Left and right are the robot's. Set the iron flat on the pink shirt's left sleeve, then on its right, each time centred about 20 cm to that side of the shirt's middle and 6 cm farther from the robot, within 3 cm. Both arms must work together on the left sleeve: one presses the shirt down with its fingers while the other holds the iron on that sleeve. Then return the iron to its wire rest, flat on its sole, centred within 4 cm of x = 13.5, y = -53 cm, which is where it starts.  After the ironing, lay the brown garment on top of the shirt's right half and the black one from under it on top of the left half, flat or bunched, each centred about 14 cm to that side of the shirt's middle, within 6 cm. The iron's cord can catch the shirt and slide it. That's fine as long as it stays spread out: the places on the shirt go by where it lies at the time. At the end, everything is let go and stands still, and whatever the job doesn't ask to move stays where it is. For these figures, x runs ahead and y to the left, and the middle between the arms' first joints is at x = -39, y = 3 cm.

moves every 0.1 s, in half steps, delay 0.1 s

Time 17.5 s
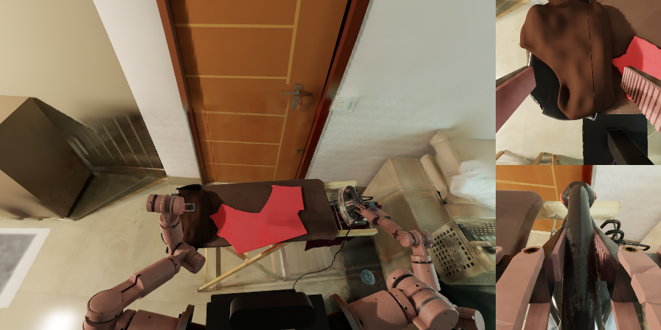C551 R641766401489557582599501513025e666738273 L422734373498591541600500506081e433718322

R498538500 L498498500
R498538500
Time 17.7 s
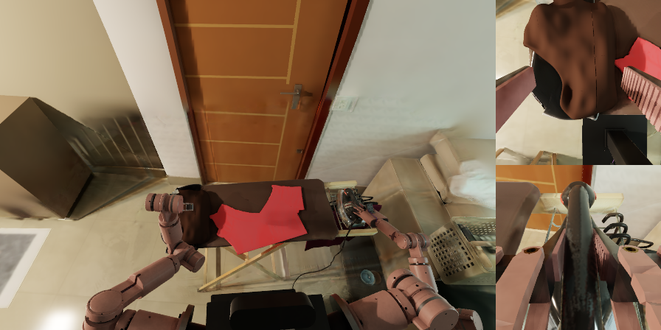C551 R641771401489557582599501513025e665739271 L421733373497591541600500507081e433718323

R500520502 Le514496495
Le514498495
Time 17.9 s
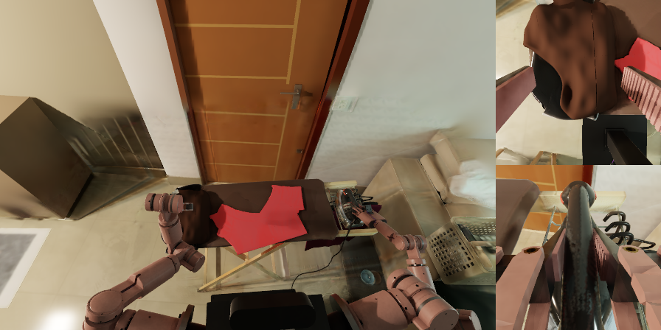C551 R640773402489555583599501513025e664740271 L421733373497591541600500507081e434717323

hold
hold
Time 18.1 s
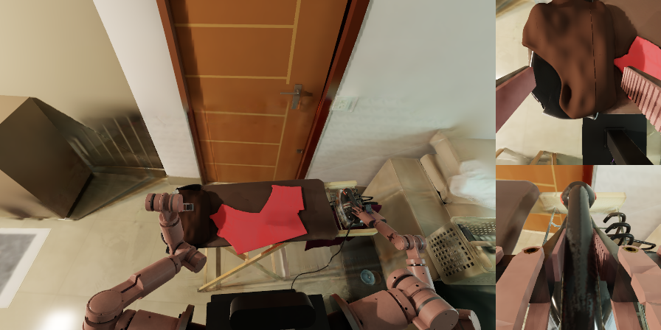C551 R640773402489555583599501513025e664740271 L422733373498591541600499507081e435717322

hold
hold
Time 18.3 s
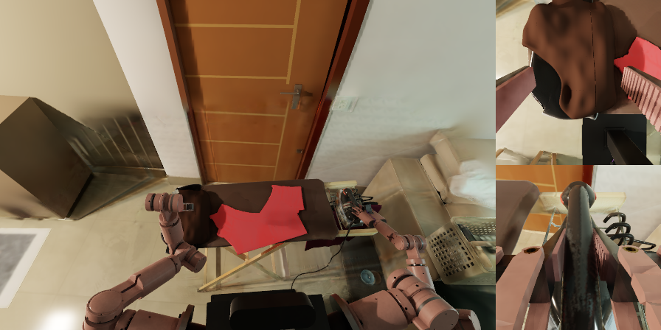C551 R640773402489555583599501513025e664740271 L422733373498591541600499507081e435717322

hold
hold
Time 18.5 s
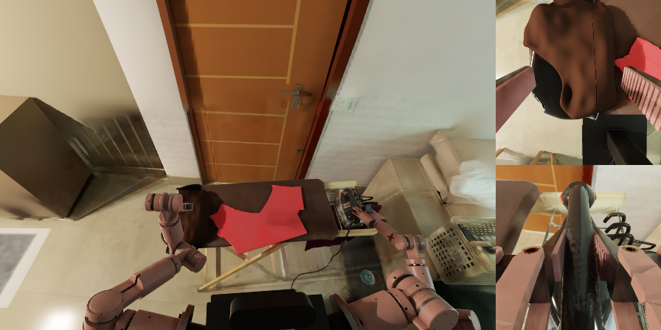C551 R640773402489555583599501513025e664740271 L421733373497591541600500507081e435717322

hold
R500500500500502500530 L497522514500498500491
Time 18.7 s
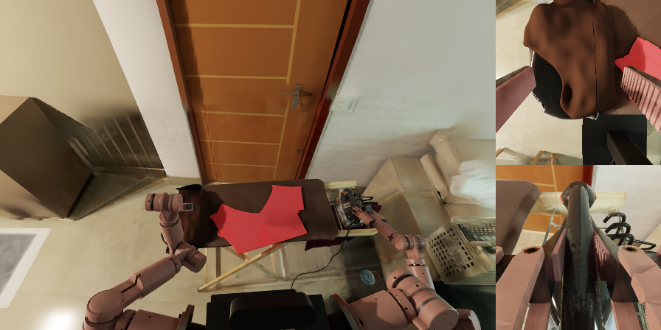C551 R640773402489555583599501513025e664740271 L421733373497591541600500507081e435717322

R500500500500502500530 L490546525498498500491
R498498500500500500526 L483572537496496500475
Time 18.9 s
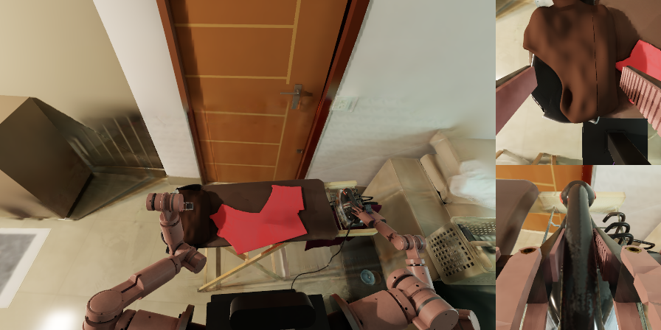C551 R641773402489555583599500513036e663740271 L421736376497591541600500507076e434719321

R500500500500500500508 L479590547496492500481
R500478498500500500506 L479588539494492502476
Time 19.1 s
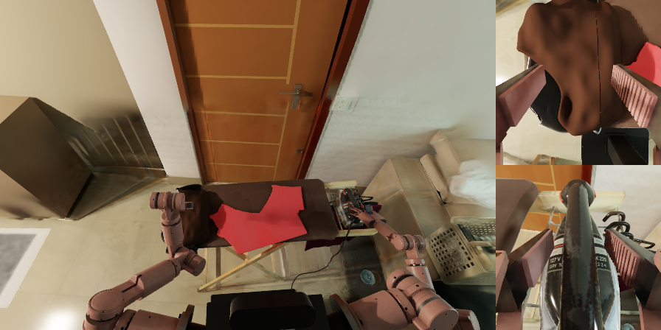C551 R640773402489555583599500513053e663740271 L420744381497592540600499509060e433723319

R500458496500500500506 L484576529494494502488
R502432496500500500514 L491556517498498500492
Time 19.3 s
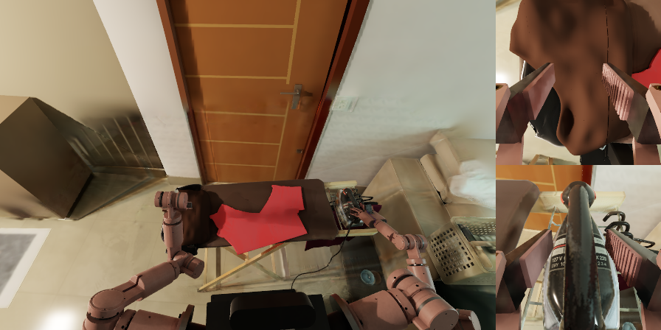C551 R640771402489556582599501512055e664740271 L418753385495592538599500512046e431727316

R503414492500500500511 L496542506e479526487
R501408492502500498516 L498538502e477524486
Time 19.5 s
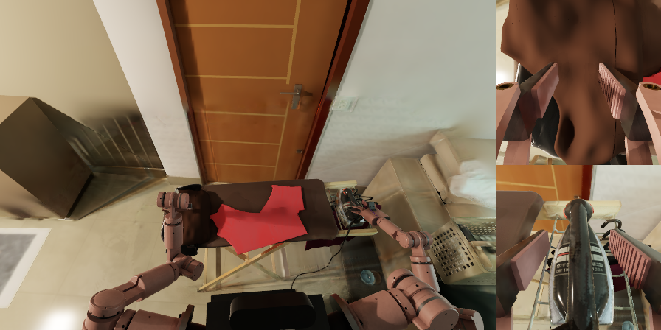C551 R640763401489556582599502512063e667738274 L417759386495593538599500512042e429730314

R504408494502500498511 L496536498
R502426496500500498512 L498522498
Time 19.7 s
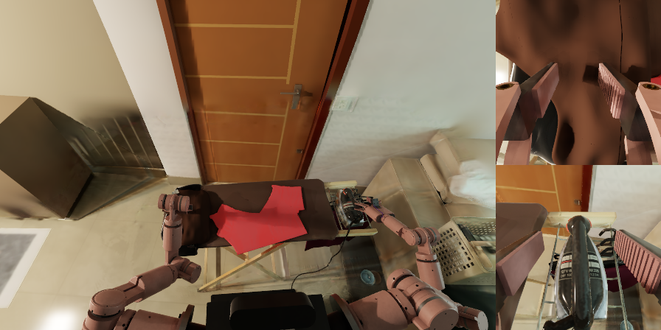C551 R641753400489556582599502512072e670735277 L417762387495592538599500512042e427732313

R504442500502502498507 L500506498
R500470498
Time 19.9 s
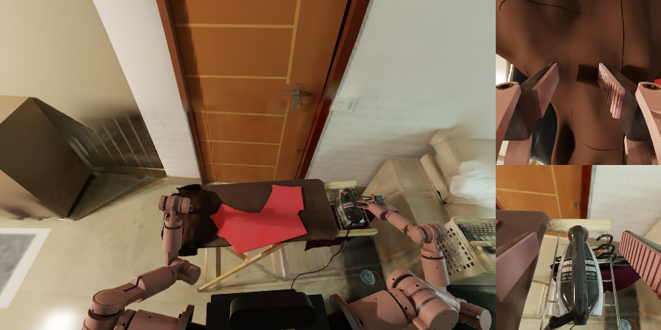C551 R641746399489556582599501512079e672733280 L417764387495592539599500512042e427733312

R500492500
hold
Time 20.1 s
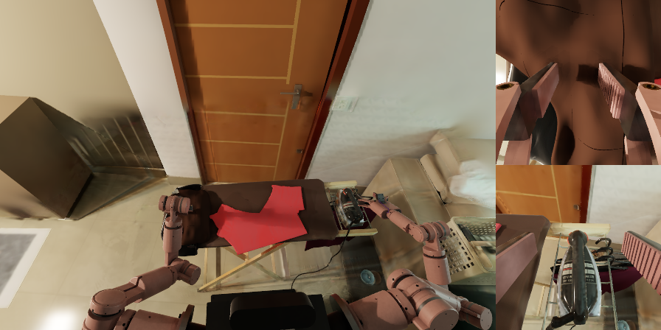C551 R641743399490556583599501512081e673732281 L417764387495592538599500512042e427733312

hold
hold
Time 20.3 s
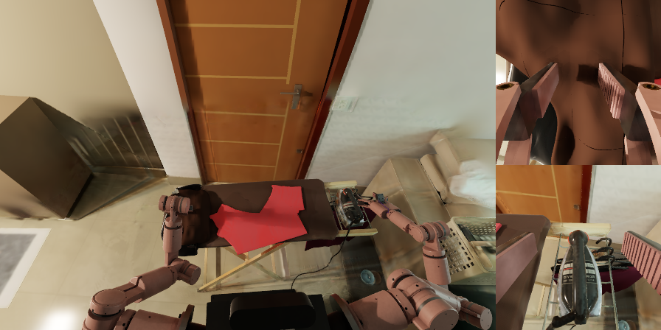C551 R641743399489556582599501512081e673732281 L417764387495592538599500512042e427733312

L498504498498498500482
L498506498498496500482
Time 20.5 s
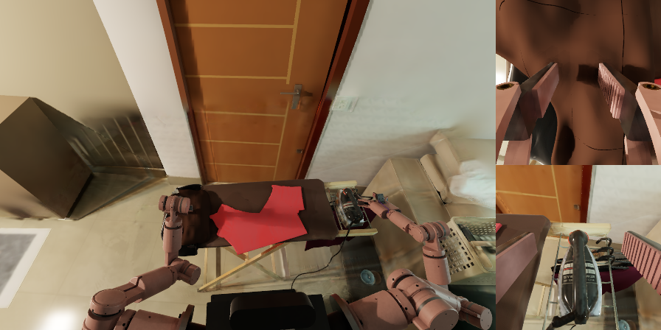C551 R641743399489556582599501512081e673732281 L417764387495592538599500512039e427733312

L500504498498498500464
L500502498498500500473
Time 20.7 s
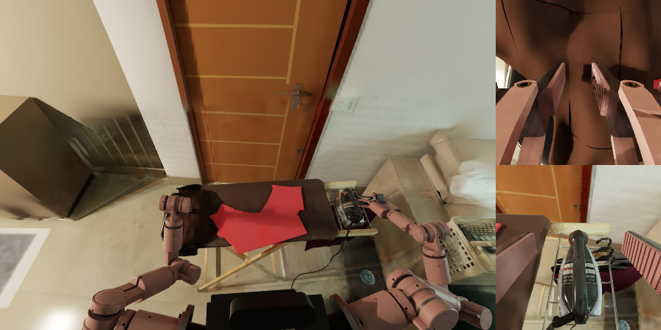C551 R641743399490556582599501512081e673732281 L417764387495592538599500514023e427733312

L498500498500500500483
L500500500500500500486e486506501
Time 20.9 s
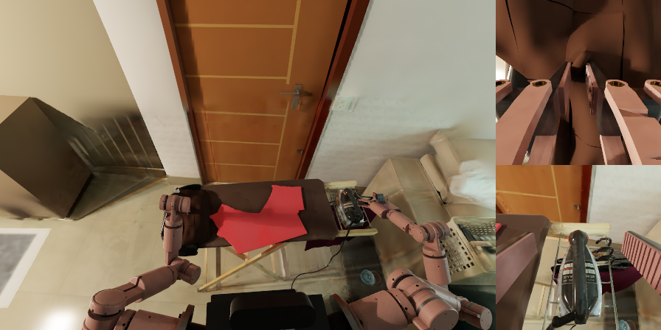C551 R641743399490556582599501512081e673732281 L417764387495593538599500514015e427733312

L500480500500500500486e485494515
L498458498500500500486
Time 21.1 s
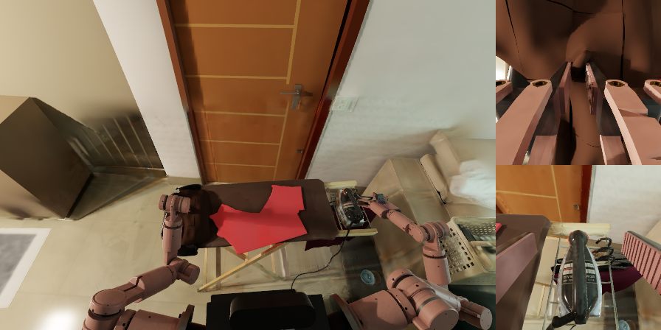C551 R641743399490556582599501512081e673732281 L416764387495593537599500514015e426733313

L500448502
L500448502
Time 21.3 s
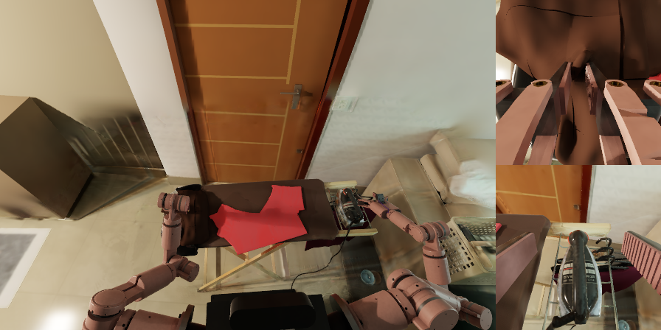C551 R641743399490556582599501512081e673732281 L417759386495593536599500514015e425731315

L500470502
L500492502
